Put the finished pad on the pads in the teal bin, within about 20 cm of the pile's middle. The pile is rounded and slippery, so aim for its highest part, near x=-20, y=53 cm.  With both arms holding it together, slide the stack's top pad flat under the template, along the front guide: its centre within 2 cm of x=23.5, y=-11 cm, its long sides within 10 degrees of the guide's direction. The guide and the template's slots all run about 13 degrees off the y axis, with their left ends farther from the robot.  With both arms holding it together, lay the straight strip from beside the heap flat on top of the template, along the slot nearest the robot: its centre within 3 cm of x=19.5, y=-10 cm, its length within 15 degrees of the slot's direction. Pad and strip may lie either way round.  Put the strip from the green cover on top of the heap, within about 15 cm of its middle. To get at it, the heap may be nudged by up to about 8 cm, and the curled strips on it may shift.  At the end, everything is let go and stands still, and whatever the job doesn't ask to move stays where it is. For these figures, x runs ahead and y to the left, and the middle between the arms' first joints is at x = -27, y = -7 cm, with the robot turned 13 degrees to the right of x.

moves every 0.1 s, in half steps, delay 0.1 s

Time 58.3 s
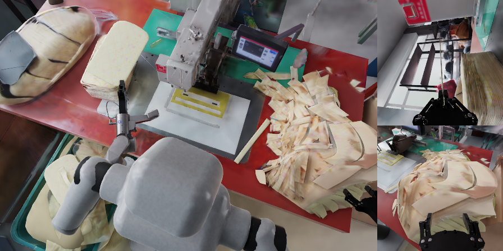C569 R641713273489560579599501513070e580679177 L431715384497478597494597522003e395719250

L519456442516534492498e432426489
L515456443515530488498e441430496
L509460450512526487498e451436501
L506466457510522486498e461446504
L502474470507516489498e472460504
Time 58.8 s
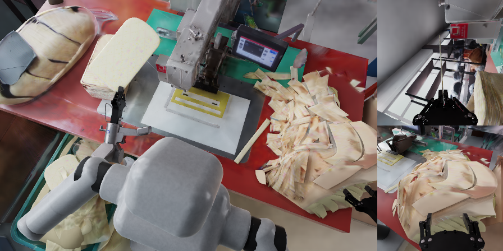C569 R641713273489560579599501513070e580679177 L434703370519462591512593536003e380703248

L502484482502510495498e484474504
L500494494e492488503
hold
hold
hold
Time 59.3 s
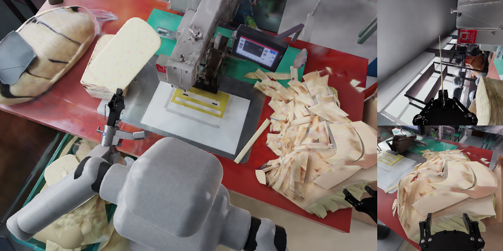C569 R641713273489560579599501513070e580679177 L434701366523460588518591537003e375696251

hold
L520502490503506503498e493498511
L567510462509526512498e473482536
L615524423511548519498e453460569
L634540384511566524498e447444592
L622550359511572524498e454440600
L585548362506564517498e468448591
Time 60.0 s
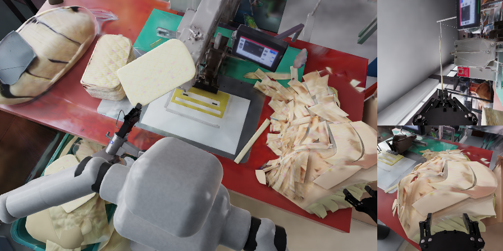C569 R641713273489560579599501513070e580679177 L460705344564457564521589540003e368689263

L546536404502542510498e482466562
L517518460498516505498e493484526
L504506492
hold
hold
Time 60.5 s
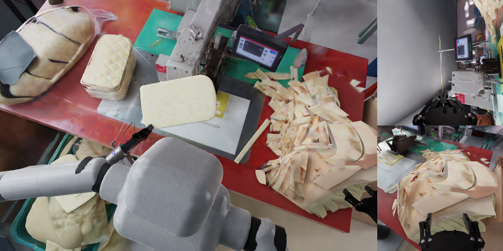C569 R641713273489560579599501513070e580679177 L466710332576460551524590536003e364684274

hold
L504510500499504503498e500502506
L514532503493514505498e501510521
L527560505486524507498e504518539
L533582509480532514498e505522554
L530598512478536521498e508516563
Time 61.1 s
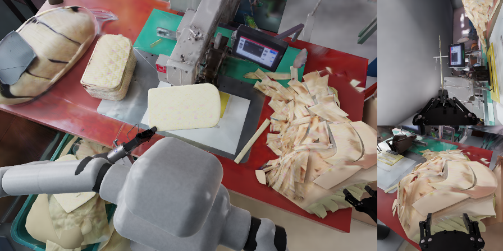C569 R641713273489560579599501513070e580679177 L471721332586470542523595522003e365685281

L519602516480536527498e510510567
L506600521483534530498e509502565
L492586524485528529498e508496557
L484566525488520526498e507492542
L485540518495512515498e505494524
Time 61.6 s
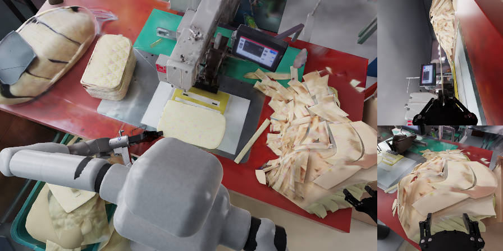C569 R641713273489560579599501513070e580679177 L472744336598497519502600501003e366686294

L493516511500504504498e502500510
L499504503
hold
hold
hold
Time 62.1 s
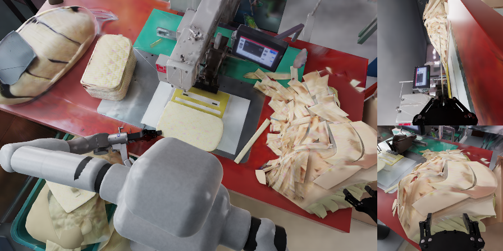C569 R641713273489560579599501513070e579680177 L471747337599500517500600500003e367686296

R496502506500498496500e498504501
R485510518503490486500e496514500
R466514540507478472500e490528502
R446514561511470460500e486540503
R424504582518462451500e483550506
R399488597527454445500e481558511
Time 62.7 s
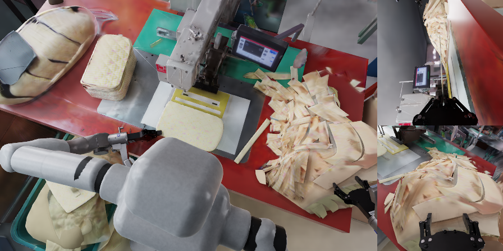C569 R633716282490558581592475529070e578685178 L471746338599499517500600500003e367686296

R377470605535448444500e483562517
R359452603539446445500e482564521
R349440592542448446500e484562525
R348432573544450452500e484556525
R359436552539456460500e488548526
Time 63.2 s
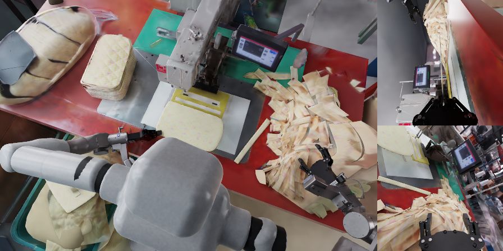C569 R596705308473537589542421545070e573700182 L471746338599499517500600500003e367686296

R389448535531468469500e491538522
R430464519521480482500e495524515
R472484506509492495500e498510507
R494494502
hold
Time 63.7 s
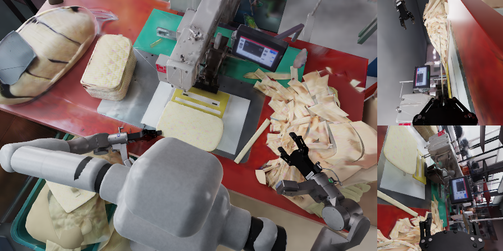C569 R581698312464528589523410538070e572706186 L471746338599499517500600500003e367686296

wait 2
R499500503e503500501
R500508511e505500502
R500518523500504504500e510500505
R500528534500506506500e515498507
R496538542500506506500e519498510
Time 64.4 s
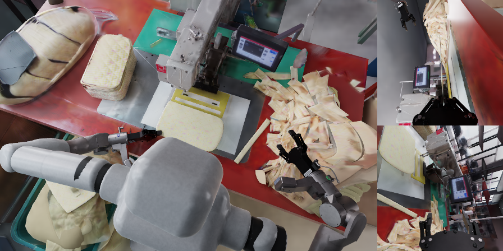C569 R581701316466527590526410536070e574706187 L471746338599499517500600500003e367686296

R495550549500506506500e524498512
R489558551501506504500e525496514
R483568551501506502500e526496514
R475574548500506500500e527494516
R464578541502504495500e529494515
